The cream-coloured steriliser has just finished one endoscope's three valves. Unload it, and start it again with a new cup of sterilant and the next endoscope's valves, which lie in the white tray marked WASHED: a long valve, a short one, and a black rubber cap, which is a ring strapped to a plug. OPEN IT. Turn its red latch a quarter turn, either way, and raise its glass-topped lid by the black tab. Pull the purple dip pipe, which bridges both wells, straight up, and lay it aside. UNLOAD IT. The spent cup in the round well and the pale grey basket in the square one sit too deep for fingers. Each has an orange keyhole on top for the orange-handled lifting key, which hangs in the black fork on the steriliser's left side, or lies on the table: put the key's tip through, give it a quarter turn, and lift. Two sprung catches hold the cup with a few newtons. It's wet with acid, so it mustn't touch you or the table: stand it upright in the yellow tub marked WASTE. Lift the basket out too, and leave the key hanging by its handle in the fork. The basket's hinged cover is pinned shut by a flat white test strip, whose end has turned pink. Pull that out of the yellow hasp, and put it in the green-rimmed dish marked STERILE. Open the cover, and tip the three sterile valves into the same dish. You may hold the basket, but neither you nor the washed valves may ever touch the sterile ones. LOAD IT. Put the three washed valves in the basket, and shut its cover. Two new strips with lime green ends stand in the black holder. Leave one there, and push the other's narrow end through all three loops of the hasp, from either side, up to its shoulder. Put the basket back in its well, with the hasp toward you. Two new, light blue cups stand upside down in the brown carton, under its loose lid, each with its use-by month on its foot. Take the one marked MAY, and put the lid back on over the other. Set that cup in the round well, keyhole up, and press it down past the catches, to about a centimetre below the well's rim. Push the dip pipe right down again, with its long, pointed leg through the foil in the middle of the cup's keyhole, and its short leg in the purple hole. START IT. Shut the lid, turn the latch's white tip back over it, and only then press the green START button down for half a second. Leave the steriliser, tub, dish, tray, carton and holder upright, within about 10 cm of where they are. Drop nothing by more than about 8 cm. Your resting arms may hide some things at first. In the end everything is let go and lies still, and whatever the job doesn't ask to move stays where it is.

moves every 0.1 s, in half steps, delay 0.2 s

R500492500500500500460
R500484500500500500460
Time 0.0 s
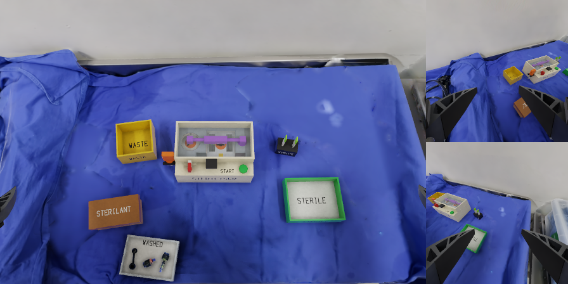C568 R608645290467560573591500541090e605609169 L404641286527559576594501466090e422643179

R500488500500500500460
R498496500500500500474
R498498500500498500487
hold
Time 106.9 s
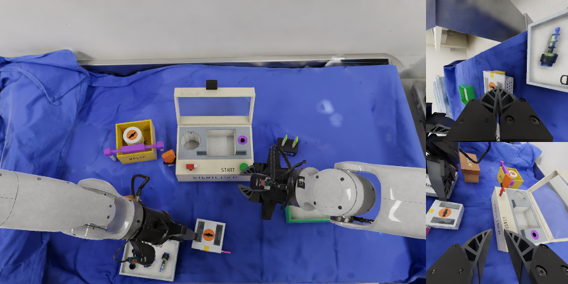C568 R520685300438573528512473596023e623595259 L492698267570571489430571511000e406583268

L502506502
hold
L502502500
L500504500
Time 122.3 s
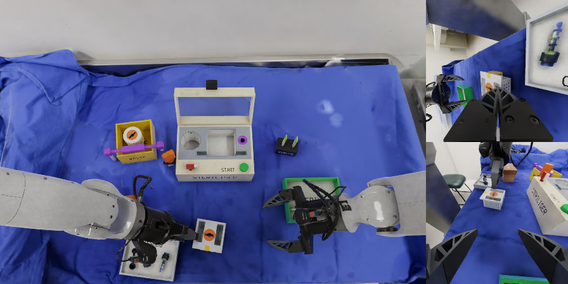C568 R532700274418557496492496600078e614588270 L492700268570570489430571511000e406585270

R439504482497518528500e512580483 L496504500
R451502487498520524500e512570479 L496504502
R463500492498520520500e510560475 L496504502
R474500496496518516500e510550475 L496504502
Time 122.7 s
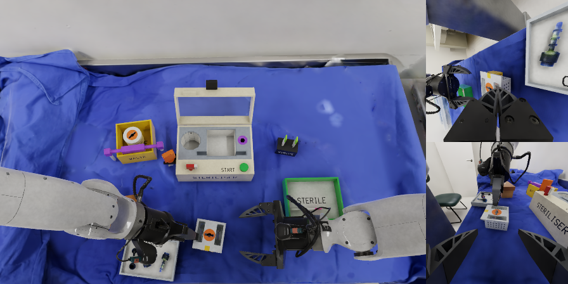C568 R517700269408538505504497600078e616604268 L492700268570570489430571511000e406585270

R486502499499516514500e508540477 L496504502
R494502501499512510500e506530482 L496504500
R500504502500508504500e505516488 L496504500
R501504506e503506494 L496504502
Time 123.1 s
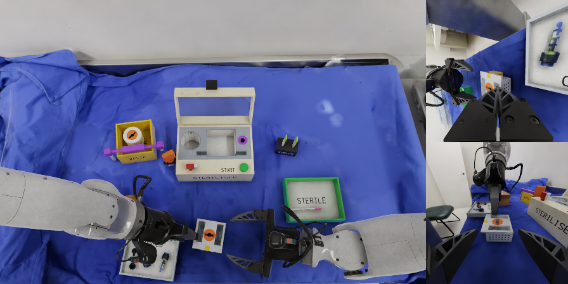C568 R513699267405528514515500599078e617613265 L492700268570570489430571511000e406585270

R503504506 L496504502
R505504507 L496504502
R505504507 L496504500
R505504507 L496504500
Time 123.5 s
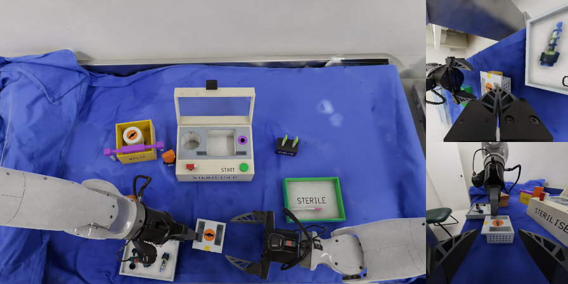C568 R512699267405527515516500599078e617614264 L492700268570570489430571511000e406585270

R504504504 L496504502
L496504502
L496504502
L496504500
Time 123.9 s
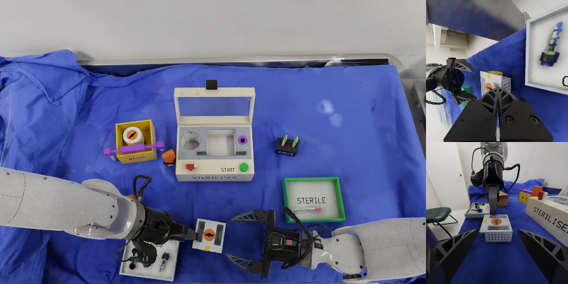C568 R513700268405528516517500599078e617614263 L492700268570570489430571511000e406584269

L496504502
L496492500
L494482497
L495480493
L495482491
L495488489
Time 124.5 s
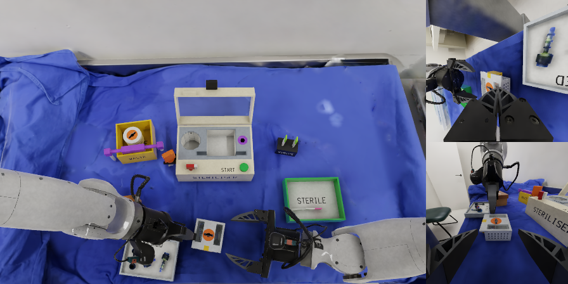C568 R513700268405528516517500599078e617614263 L491699267569572489429570511000e405583268

L497488492
L499488492
L499488492
L499490492
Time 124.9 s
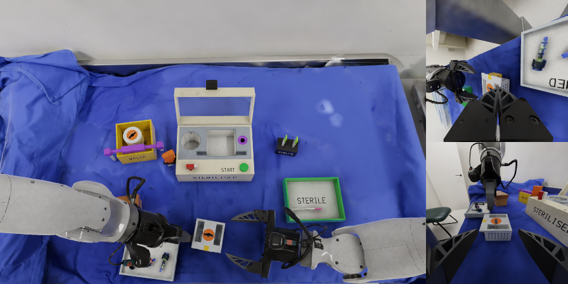C568 R513700268405528516517500599078e617614263 L489697266569572489429570511000e404581266

L501490492
L501490492
L501490492
L503492494
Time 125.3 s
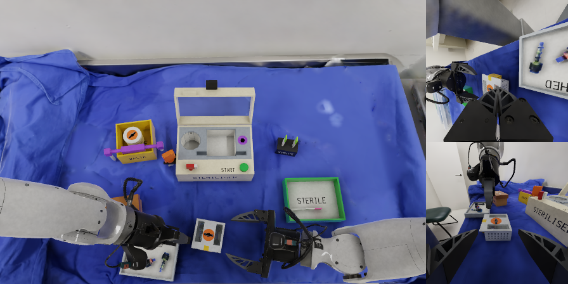C568 R513700268405528516517500599078e617614263 L488697265569572489429570511000e403580265

L504492496
L503492494
L503492494
L503490494
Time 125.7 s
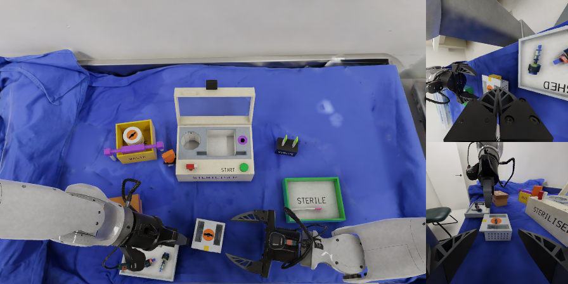C568 R513700268405528516517500599078e617614263 L487696264569572489429570511000e403579264

L503490494
L503492492
L503492492
L503492494
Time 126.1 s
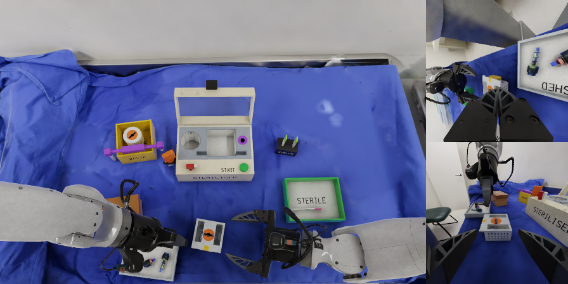C568 R513700268405528516517500599078e617614263 L486696263569572489429570511000e402579263

L502492496
L503492494
L503492494
L504492496
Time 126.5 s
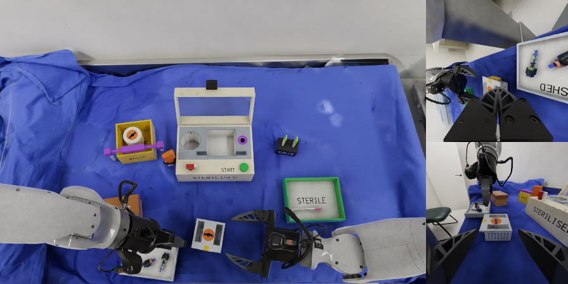C568 R513700268405528516517500599078e617614263 L486695263569572489429570511000e402578262

L506494497
L506494497
L506494497
L506494497
L504496498
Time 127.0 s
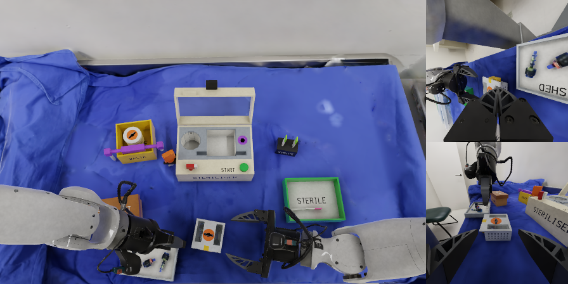C568 R513700268405528516517500599078e617614263 L486695262569572489429570511000e402578262

L502498500
L502498500
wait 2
R496504500
R494510501
R488516503
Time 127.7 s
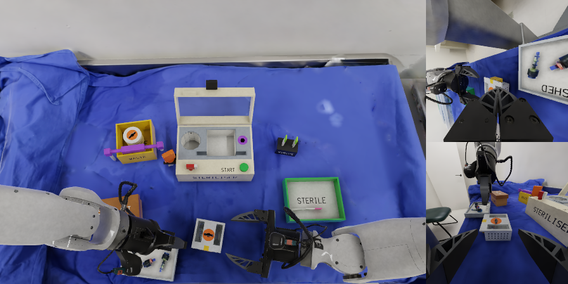C568 R513700268405528516517500599078e617615264 L486694262569571489430570511000e402578262

R485518505
R488512503
R486508503
R484508502
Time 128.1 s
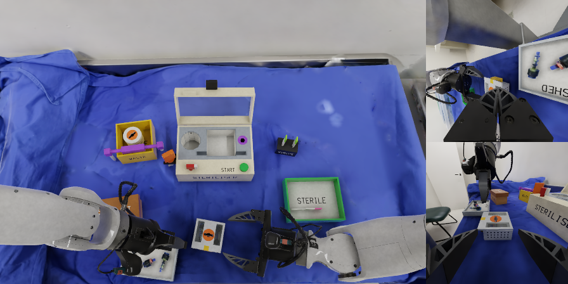C568 R511703269405528516517500599078e615618266 L486694262569571489430570511000e402578262

R486508503
R486506503
R486506503
R490504501
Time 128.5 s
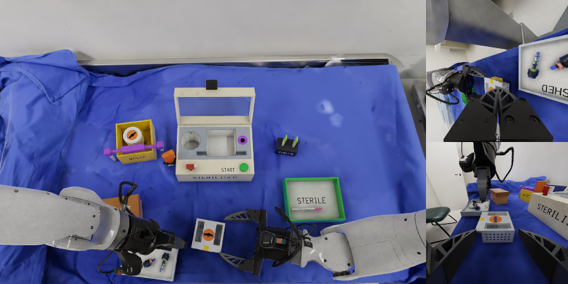C568 R508705269405527516517500599078e613619267 L486694262569571489430570511000e402578262

R496502500500498498460
R498502500500500498460
R498500500500500500460
R496498498500500500460
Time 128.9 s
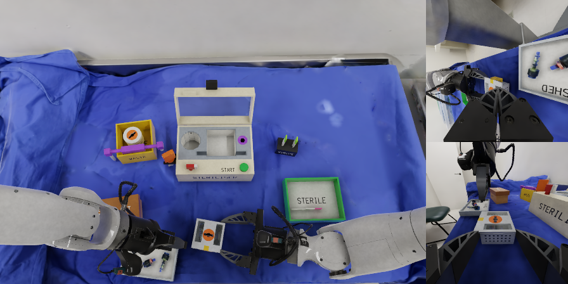C568 R507705270405528516516500599060e612620268 L486694262569571489430570511000e402578262

R496498498500500500460
R498498498500500500460
R498486498
R498474498
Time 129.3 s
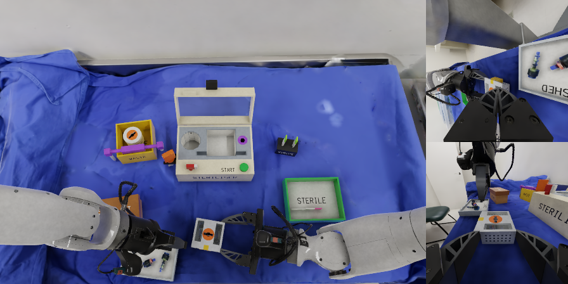C568 R507705270405528516517500599060e612619268 L486694262569571489430570511000e402578262

R500466502
R502466502
R502480502
R500492502
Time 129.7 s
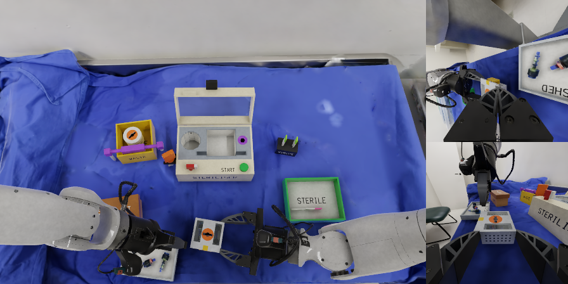C568 R507700269405528516516499599060e614617267 L486694262569571489430570511000e402578262

hold
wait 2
L508510499
L514518499
L510518497
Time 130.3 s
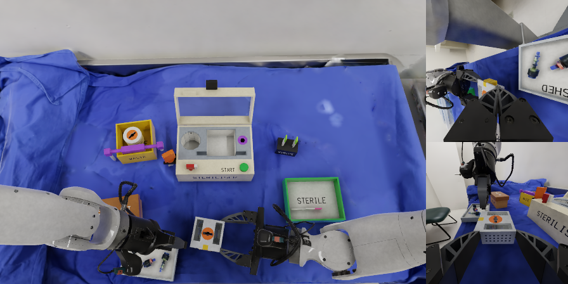C568 R507699270405528516517500599060e614616267 L487695263570571489430570511000e402579262

L508518497
L512522499
L510518499
L504512496
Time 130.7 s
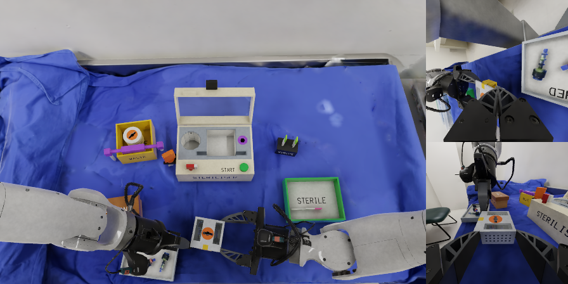C568 R507699270405528516517500599060e615616267 L490698263570571489430570511000e403582265

L502492500
L500474502
L501460510
L502456516
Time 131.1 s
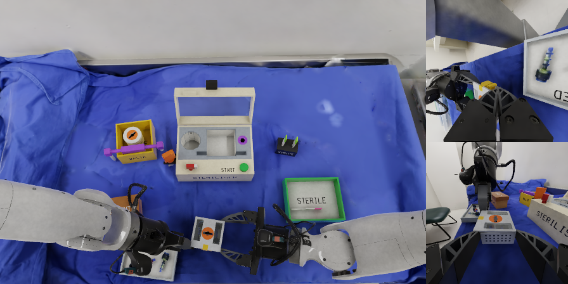C568 R507699270405528516517500599060e615616267 L490697262569571488430570511000e404581265

L503456526
L505460531
L506464537
L508468539
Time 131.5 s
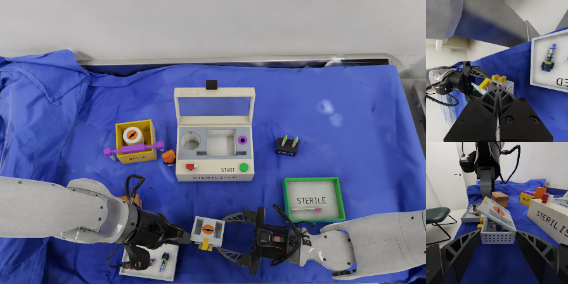C568 R507699270405528516517500599060e615616267 L491688266569571488430570510000e403575262

L506478539
L507484533
L505486529
L504490520
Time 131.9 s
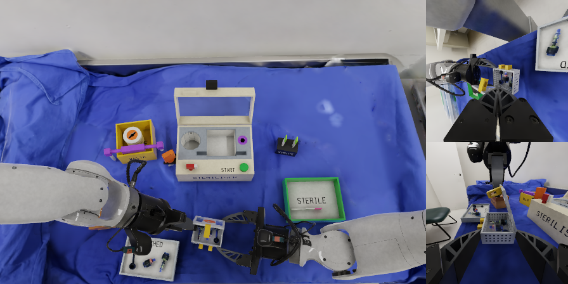C568 R507699270405528516517500599060e615616267 L493683273569571488430570511000e405571262

L506494523
L507496527
L507496531
L504498520
